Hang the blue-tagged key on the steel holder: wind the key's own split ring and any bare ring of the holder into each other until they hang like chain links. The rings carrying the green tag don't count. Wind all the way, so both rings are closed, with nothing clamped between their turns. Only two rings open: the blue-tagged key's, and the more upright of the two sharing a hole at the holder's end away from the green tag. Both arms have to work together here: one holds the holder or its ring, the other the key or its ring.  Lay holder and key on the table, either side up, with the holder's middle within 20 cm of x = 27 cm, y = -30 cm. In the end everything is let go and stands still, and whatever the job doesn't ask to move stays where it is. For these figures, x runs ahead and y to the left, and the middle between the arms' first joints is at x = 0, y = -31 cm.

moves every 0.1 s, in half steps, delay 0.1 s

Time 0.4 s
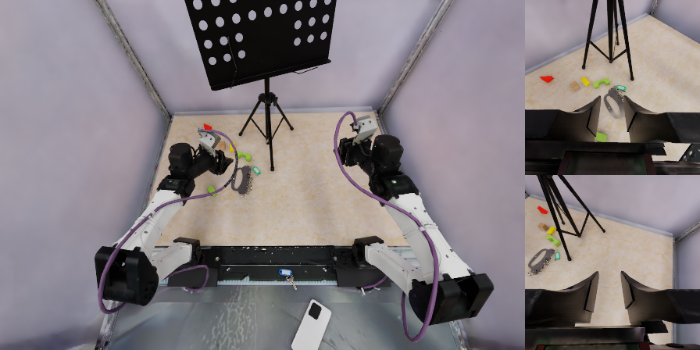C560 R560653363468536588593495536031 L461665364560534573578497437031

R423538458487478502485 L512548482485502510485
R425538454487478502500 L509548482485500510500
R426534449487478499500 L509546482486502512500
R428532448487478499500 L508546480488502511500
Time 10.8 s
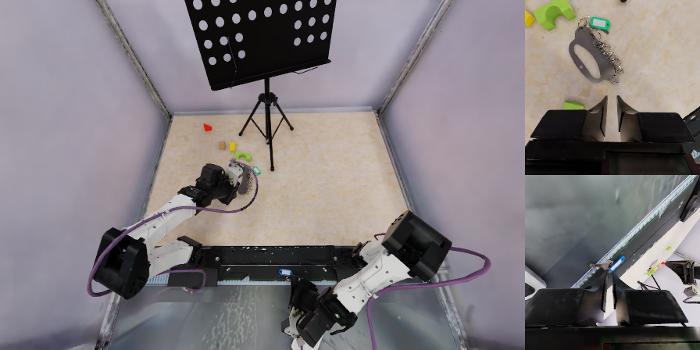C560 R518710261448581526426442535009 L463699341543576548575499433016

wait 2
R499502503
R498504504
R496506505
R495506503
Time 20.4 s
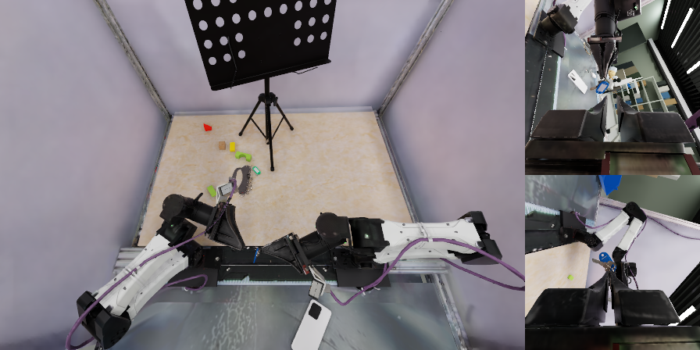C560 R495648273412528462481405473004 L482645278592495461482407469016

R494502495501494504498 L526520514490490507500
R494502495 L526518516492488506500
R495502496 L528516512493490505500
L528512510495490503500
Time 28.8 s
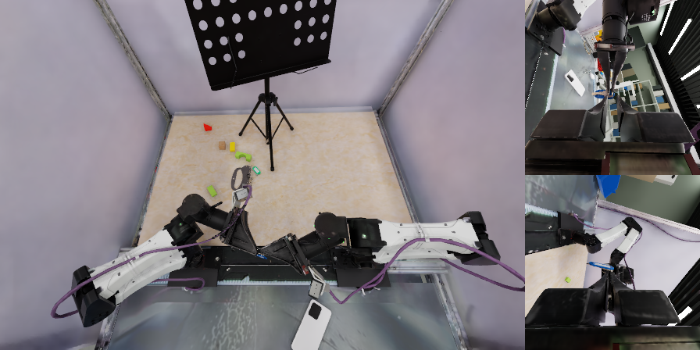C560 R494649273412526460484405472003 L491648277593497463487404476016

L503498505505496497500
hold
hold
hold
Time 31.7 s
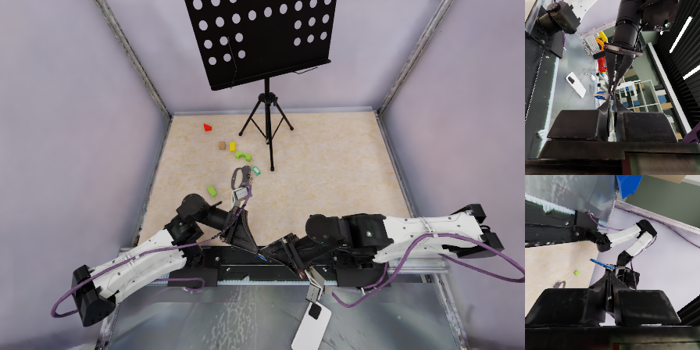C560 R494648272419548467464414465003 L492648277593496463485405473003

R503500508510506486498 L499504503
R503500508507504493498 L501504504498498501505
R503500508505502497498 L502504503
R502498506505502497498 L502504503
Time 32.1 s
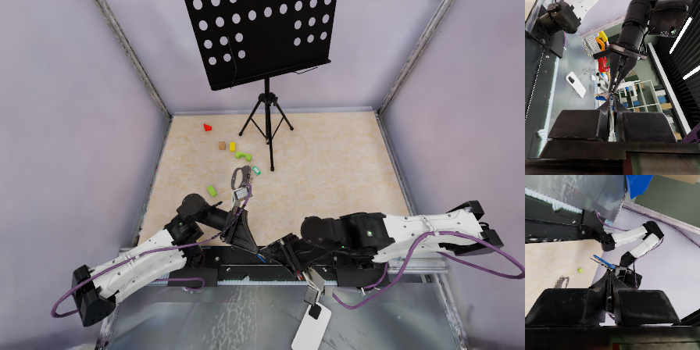C560 R494648272422554469458417462003 L492648277593496463486405474002

R502498506504502495498
R502498506
hold
hold
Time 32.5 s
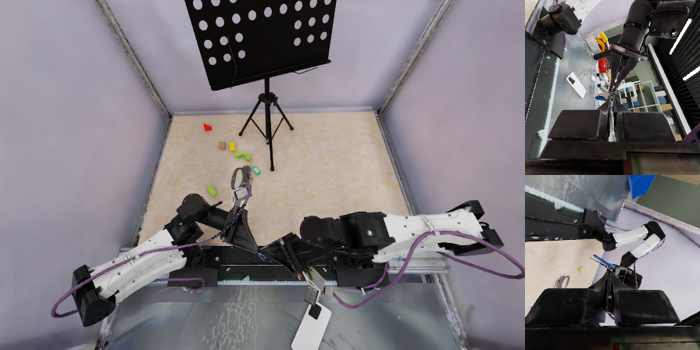C560 R495648273423556470456419461003 L492648277593496464486405474002

hold
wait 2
L498502497
R500500500501502502514 L498502497500502500490
R500500500501502502511
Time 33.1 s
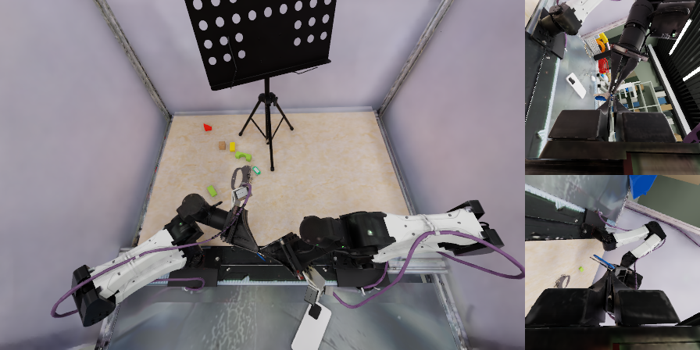C560 R495648273423556471456419461004 L492648278593496464486404474002

R500500500501502502509
R501500494
R500500490
R500500490
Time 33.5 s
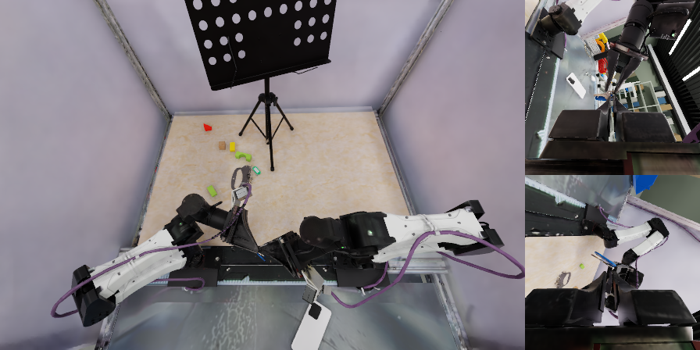C560 R495648274422557474455420460014 L492648278593496464486404474002

R502500492
R500500493
R509494499
R517490500
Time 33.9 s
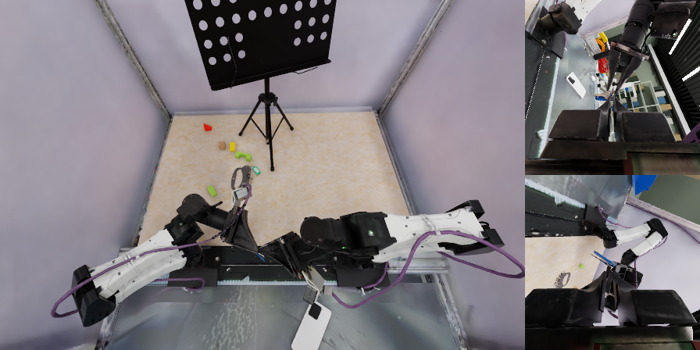C560 R495648274422556474456420460014 L492648277593496464486404474002

R525486505
R530486508
R524494503499510503500 L500500500513500494499
R516500499501520509500 L500498500526498489499
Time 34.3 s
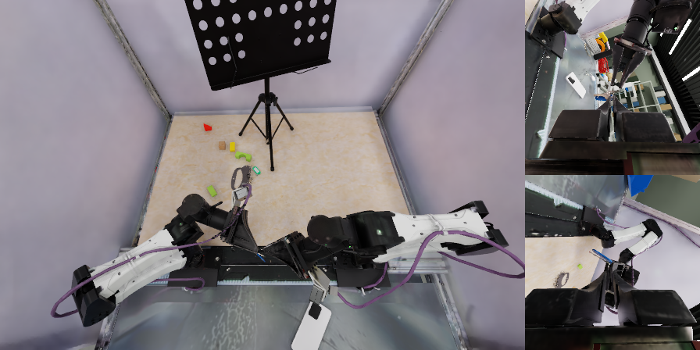C560 R498645273421554472458418461014 L492648277593496464486404474002

R511506498503532515500 L500498500538498484499
R503514501502542518500 L500496500545498481499
R495510513503550522500 L500494500549500479499
R491502523503556525500 L499492498550500478499
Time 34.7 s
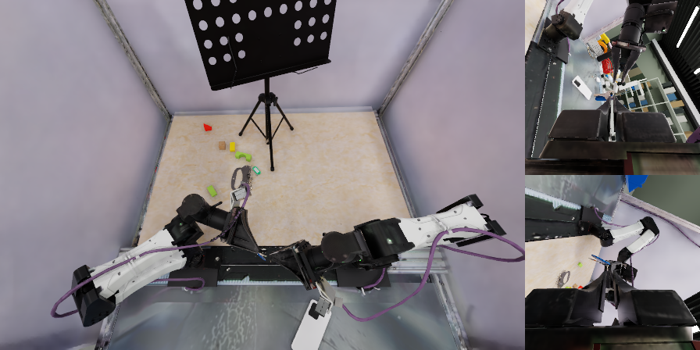C560 R501646268415549480460416463014 L492649278593496464481411460002

R491496526502558528500 L499488496552500477499
R492492527501560530500 L499486496552500477499
R492490527503560532500 L499484496554500475499
R492494527503560532500 L499482496552500477499
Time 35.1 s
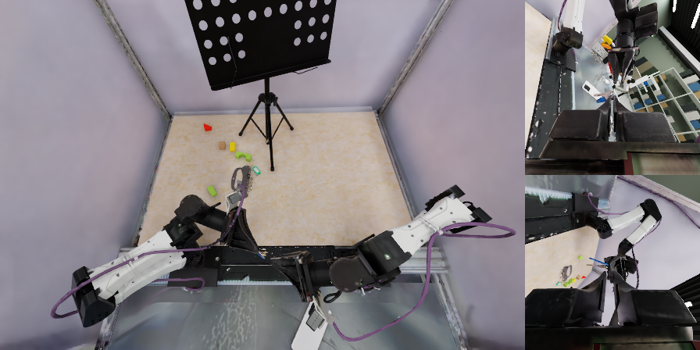C560 R501647267408539497464412468014 L492649278593495463473423442002

R494494526503560532500 L501482497539500483499
R498494526503558532500 L499482496528500488499
R500490524501558533500 L501480497517500493499
R503486525499558534500 L501480497511500495499
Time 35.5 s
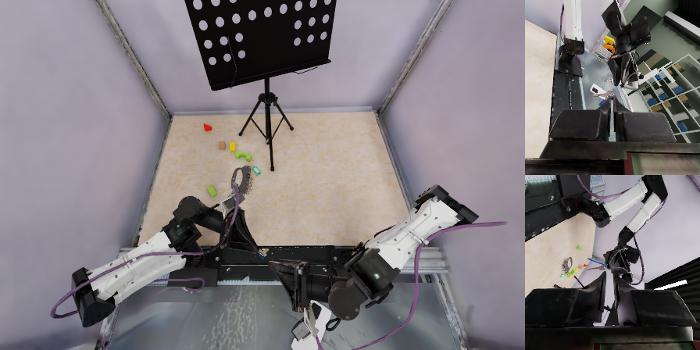C560 R499649266406528517468410471014 L492650278592495462469434432002

R503488522499558534500 L501478497497502499499
R504492519501556533500 L501478497486502505499
R508494519501556533500 L502480499474502508499
R508492519501554533500 L501484497468502510499
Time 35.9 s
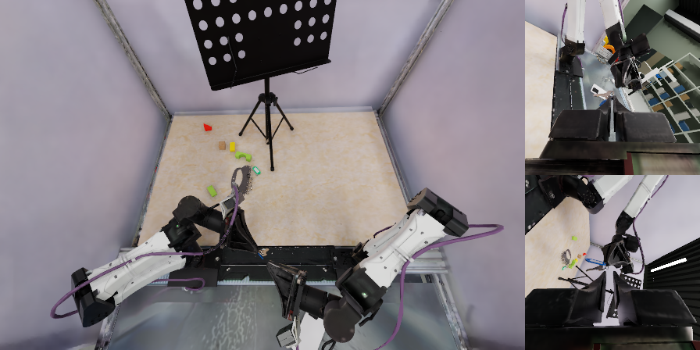C560 R497649265408515537475406477014 L491649277592495462469432434002

R510490518503554532500 L502484499465502512499
R511492517503552529500 L501488502461500514499
R514492517503542522500 L502492503460500515499
R520490518500528514500 L502494503460500515499
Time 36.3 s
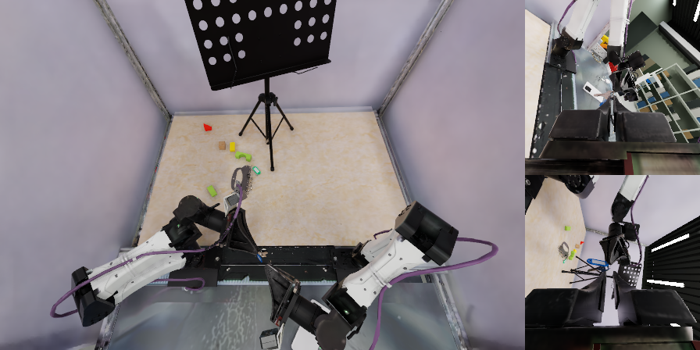C560 R495649264416502555484404478014 L491648277592494462473420446002

R522486521498518508500 L502496503459500514499
R519488516498512504500 L502500503458500517499
R513498513502510499500 L501502504458500517499
R511500509503508498500 L502506506456500518499
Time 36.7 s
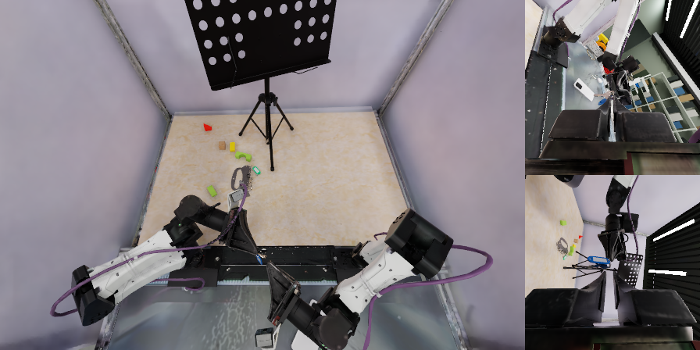C560 R497647266420499560488402482014 L492647276592494462478411460002

R503502512505506497500 L502510506458500517499
R493504512504502495500 L502510506460500515499
R488504511 L502508506467498513499
R483506511 L500506507477498509499
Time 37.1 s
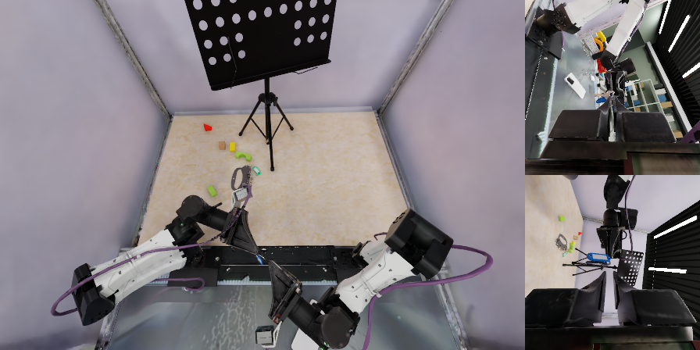C560 R498647267421499561486403481014 L492648276593494463484404476002

R480504514 L500504507485498506499
R477502513 L499506506491498504499
R480500509 L501508504492498503499
R483498504 L501508504495498503499
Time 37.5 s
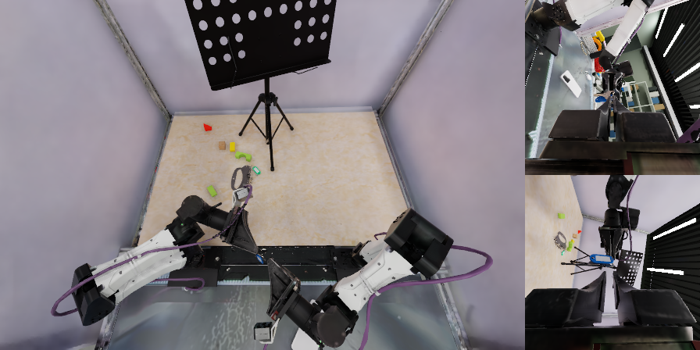C560 R497648269422499562484403479014 L492647277593494463486403481002

R484498501 L501508504
R487498502 L501504504
R487498502
R487498502
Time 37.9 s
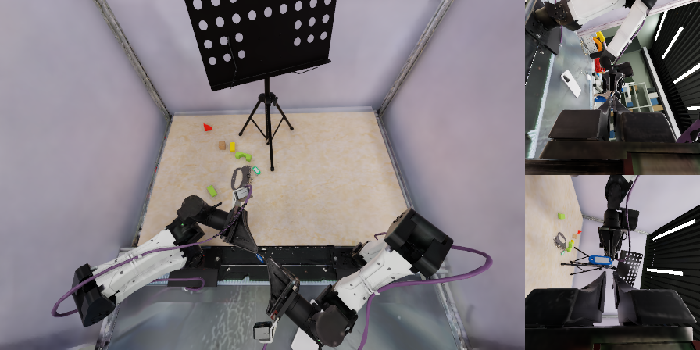C560 R497648268421500562484403479014 L492648277593494464487402482002

R488496501
R490494500
R494492499
R496492498
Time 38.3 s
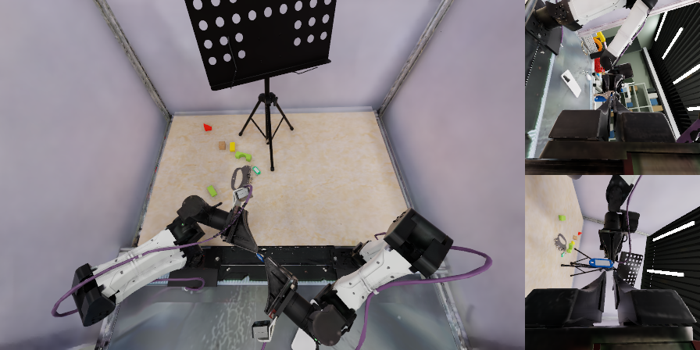C560 R495649269421500561484403479014 L492648277593494464487402482002

R500494500
hold
hold
hold
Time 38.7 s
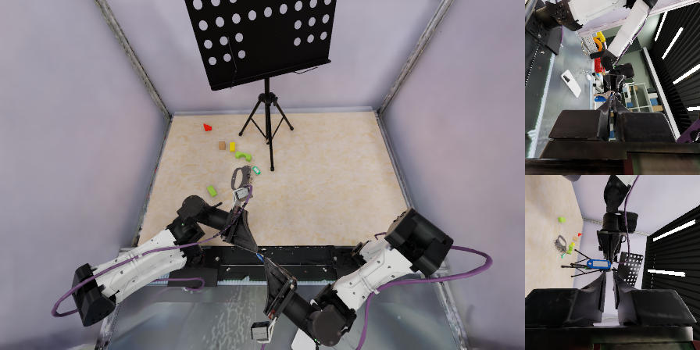C560 R495648269420500561485403480014 L492648277593494464487402482002

R503498508
R506496515
R507496522
R510498525
R503506525
R493514525504498495500
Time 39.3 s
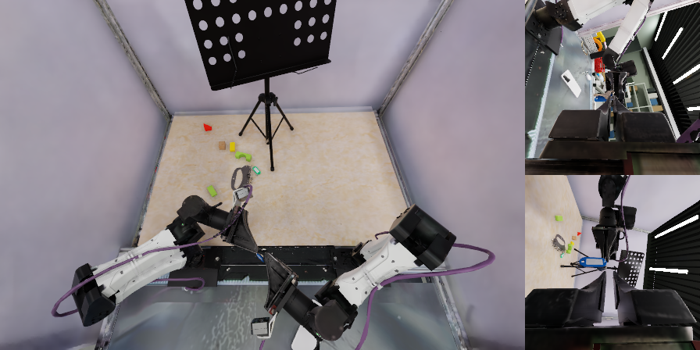C560 R496644272421499562488402483014 L492648277593494464487402482002

R489522515505498494500
R488526503507498493500
R487526492505496494500
R487528487505496494500
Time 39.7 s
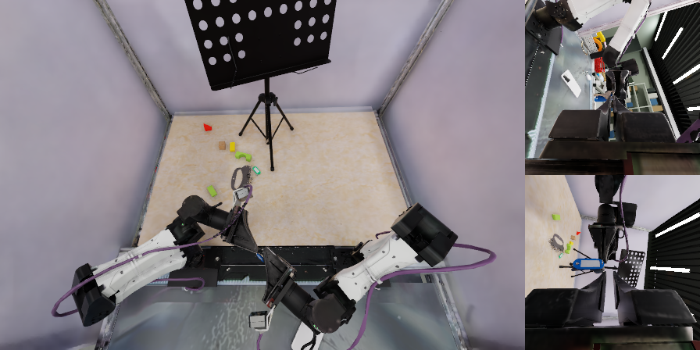C560 R495644275422499562488402483014 L492648277593494464487402482002

R485526486505498494500
R487522485504498495500
R487520485504498495500
R486518483504498495500 L502496503
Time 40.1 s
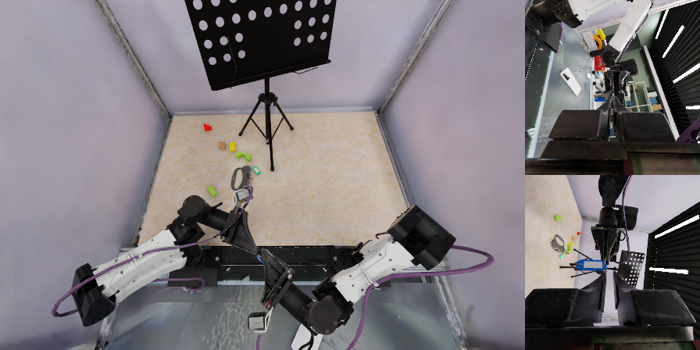C560 R493646274422499562487403482014 L491649277592495462488402483002

R485518481504498495500 L502494503
R484518480502496496500 L503494505
R486516483503494498500 L503494505
R488516486503492498500 L503494505
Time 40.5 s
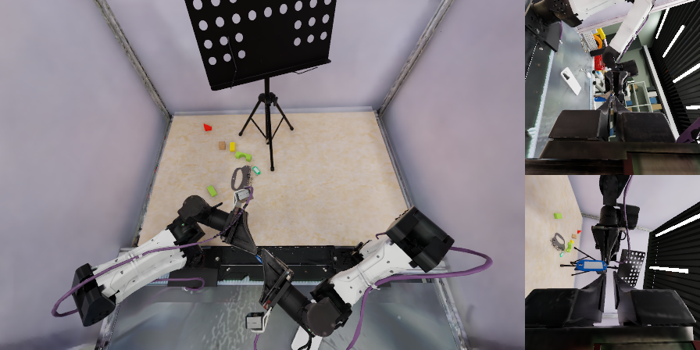C560 R493646274423499564486403482014 L491649276592495462488402483002

R488514486503492498500 L503494505
R487516485504492495500 L503494505
R487516485504492495500 L503494505
R487516485504492495500 L503494505
R487516485504492495500 L503494505
R488516486504492495500 L503494505
R489514488505492497500 L503494505
R489514488505492497500 L502494503
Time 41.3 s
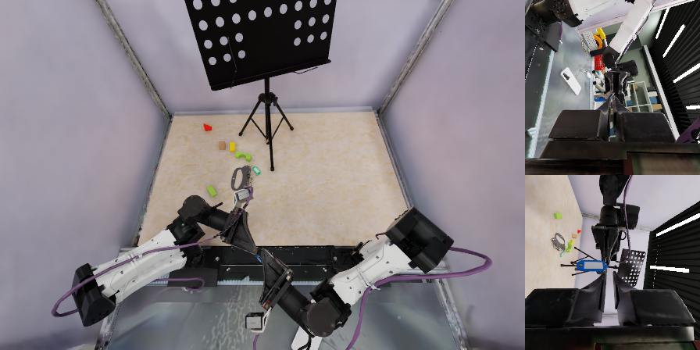C560 R493646274423499564487402483013 L491649276592495462488402483002

R490512490505492497500 L503494505
R489512488505492494500 L503494505
R489512488505492494500 L503494505
R489512488507492493500 L503494505
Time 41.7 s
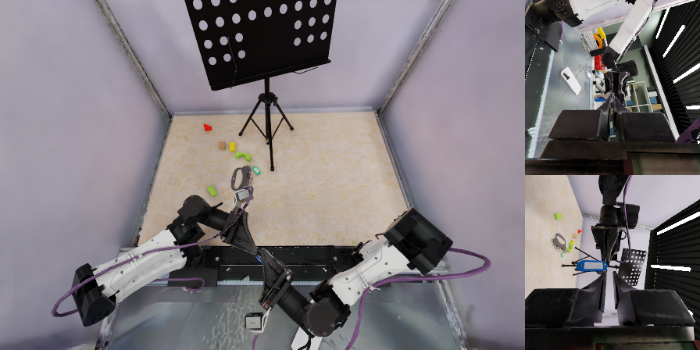C560 R493646274424499565488402484013 L491649276592495462488402483002

R489512488507492493500 L503494505
R490512490505492494500 L503494505
R489512488505492494500 L503494505
R489512488505492494500 L503494505
R489512488505492494500 L503494505
R493510493505492494500 L503494505
R498508497505492494500 L503494505
R502508499505492494500 L503494505
R507506503505492494500 L503494505
R511506505505492494500 L503494505
R513504508505492494500 L503494505
R511504505505492497500 L501494502
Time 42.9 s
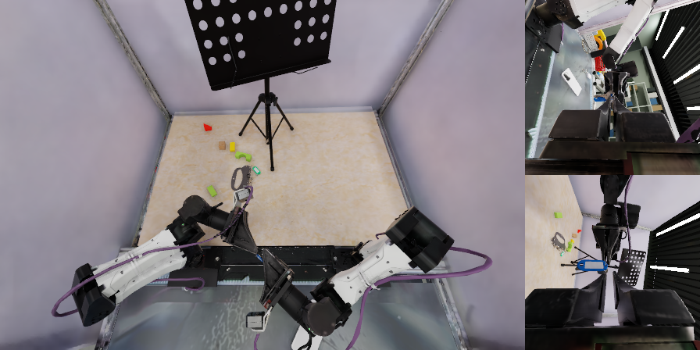C560 R494646274423499564486403482013 L492649277593495464488402483002

R507504503503494498500 L499496498
R504504502503494498500 L498496497
R504504502 L497498495
R504504502 L497498495
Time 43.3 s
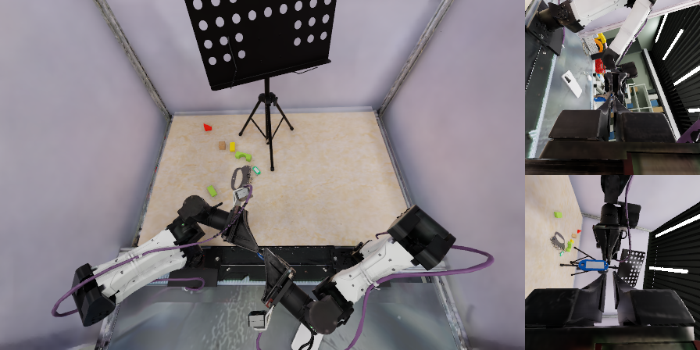C560 R495646275423499564486403482013 L492649278594495465488402482002

R504504502 L497496495
R504504502 L497498495
R504502502 L497498495
R504500502 L497498495
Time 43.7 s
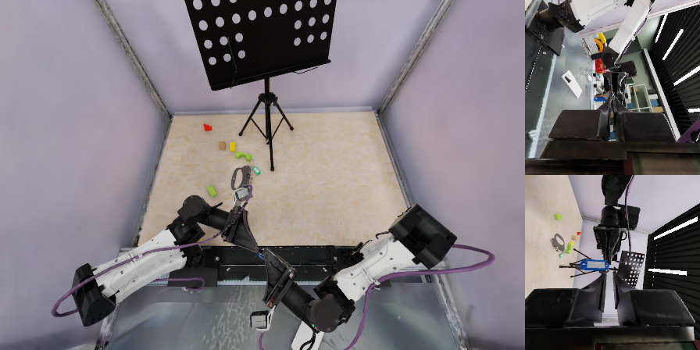C560 R495647274421499561486403481013 L492649278594495465488402482002

R504500502 L498498497
R504500502 L498498497
R504500502 L498498497
R504500502 L497498495
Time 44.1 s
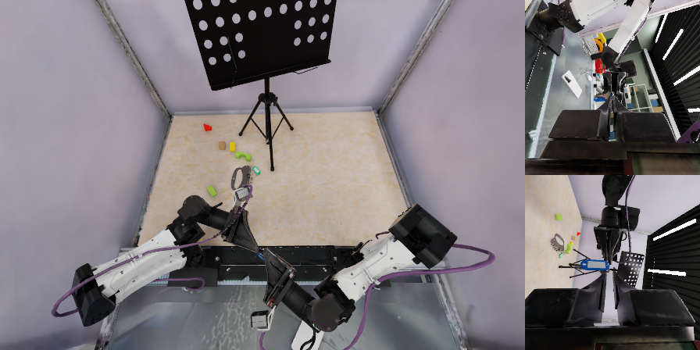C560 R495647274420499561486403480013 L492649278594495465488402482002

R504500502 L497498495
R504500502 L497498495
R504500502 L498498497
R502500503
hold
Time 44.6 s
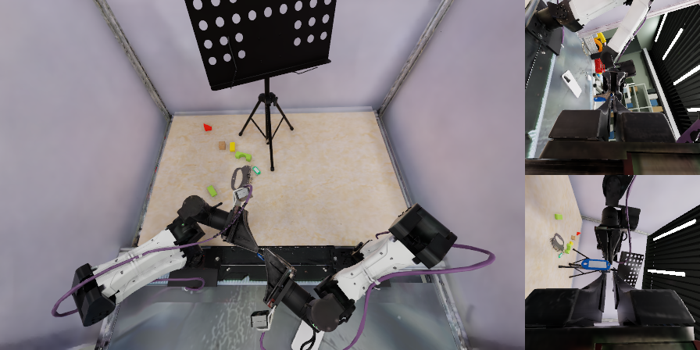C560 R495647274420499561485403480013 L492648278593494465487402482002

R502498503
L499504498
L499506498
R499498503 L500506500
R498500504 L500506500
R495500503 L500506500
R494500502 L499504498
R492500498 L499504498
R492500496 L500504500
R492500496 L501506502
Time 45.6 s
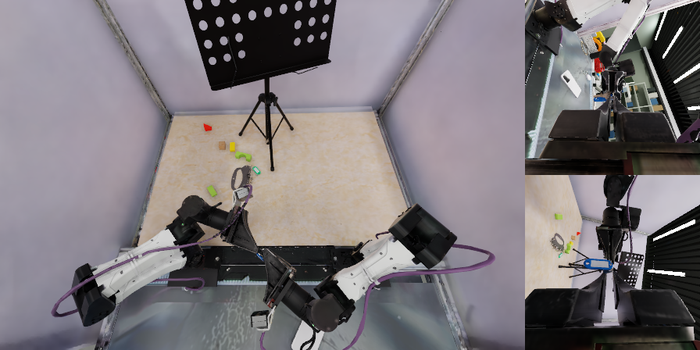C560 R495647274420499561485403479013 L492648277593494464487403482002

R491498494 L501506502
R491496494 L500504500
R490494492
R490494492
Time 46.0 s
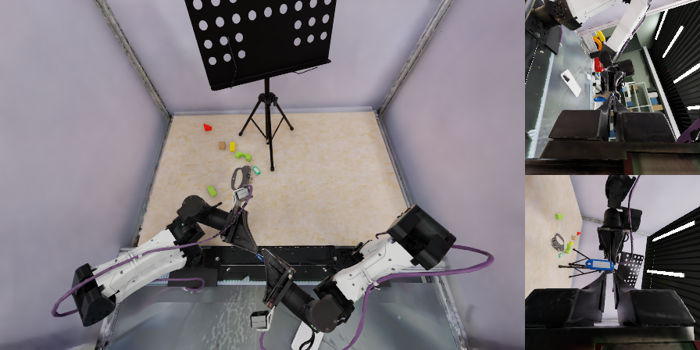C560 R494648274420500561484404479013 L492648277593494463487402482002

R489494491
R488492493
R488492493
R489492495
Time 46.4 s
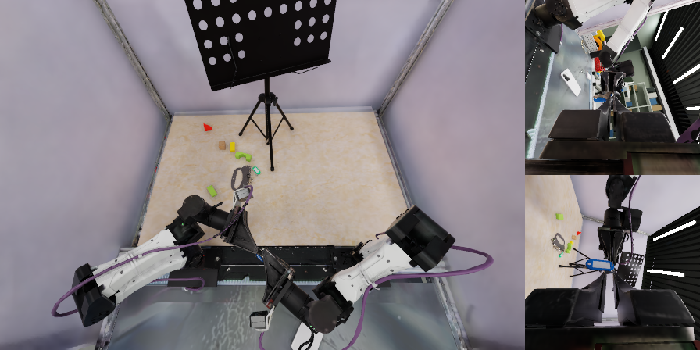C560 R494648274421500561484403479013 L492648277593495463488402483002

R490492492
R490492492
R490492492
R491492494
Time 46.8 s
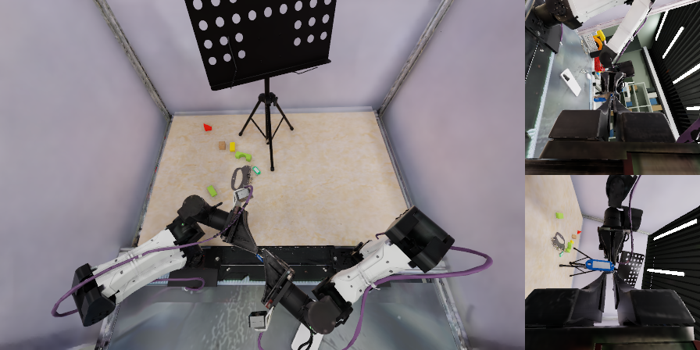C560 R494648274422500563484403480013 L491648277593495463488402483002

R491492494
R494492495 L502500503
R494494495 L502502503
R494496495 L502502503
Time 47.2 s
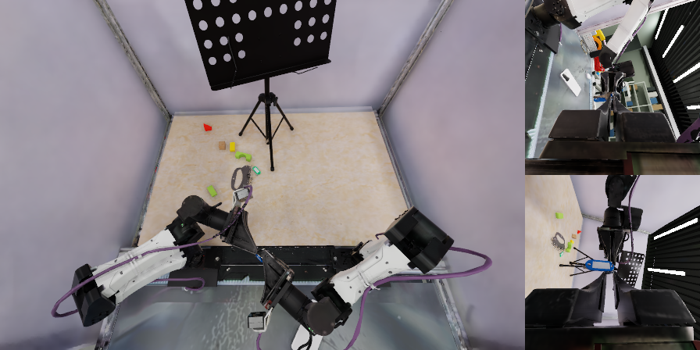C560 R494648274422500563484403480013 L491648277593494463487402482002

R495496496 L502502503
R495496496 L502502503
R495496496 L502504503
R495496496 L503504505
R495496496 L502504503
R495496496 L503504505
R495498496 L502504503
R495498496 L503504505
R495498496 L503504505
R501496497 L503504505
R506494498 L502504503
R511494502 L502504503
R516494506 L502504503
R522494507 L503504505497496514499
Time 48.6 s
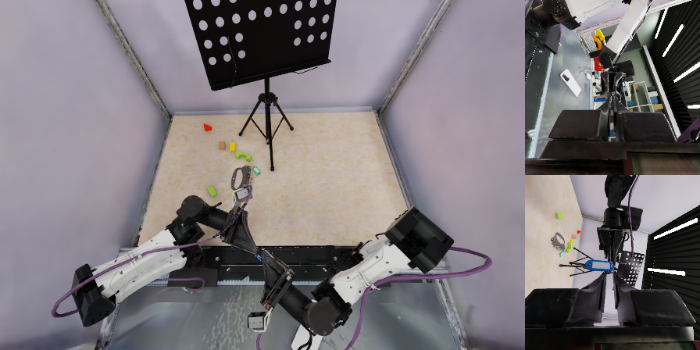C560 R494647274422500562484403480014 L491647277593494463486403481002

R528494505 L502506503496496529499
R533500502 L502502503497494541499
R534510501 L500498500499496544499
R533518502503502493500 L498508497497498538499
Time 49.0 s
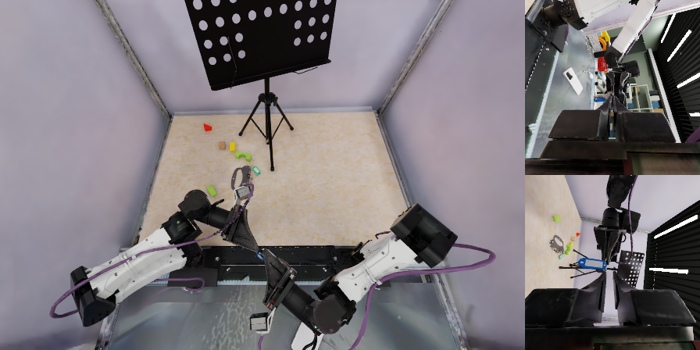C560 R495643273420498560489402482014 L492646278594505466498402481002

R529524507506506491500 L495520493493498543499
R527524511506508491500 L494522492493498546499
R526524514504508492500 L492512488492500549499
R525524515504508492500 L489502481494504548499
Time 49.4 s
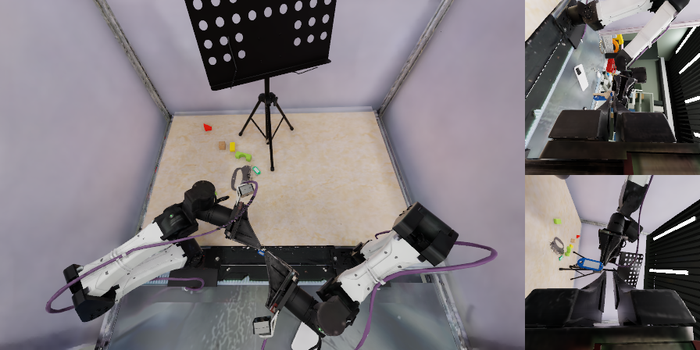C560 R495643272419498559489402482014 L493648280593522471517403483002

R527524515504508492500 L486504480495504549499
R525520515503510493500 L484504477493504551499
R519510514502510496500 L483504478493504551499
R512502511500508500500 L483502478492502549499
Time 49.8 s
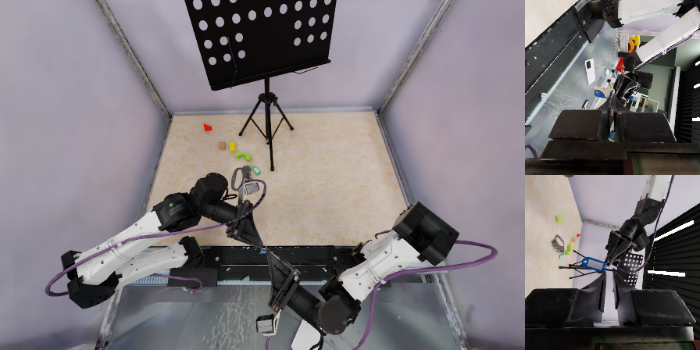C560 R497646273419499559486403480014 L494648280586543472541410484002

R507502507 L481498476491502547499
R505500504 L481496476491502547499
L483496478490500548499
L481494479490500548499
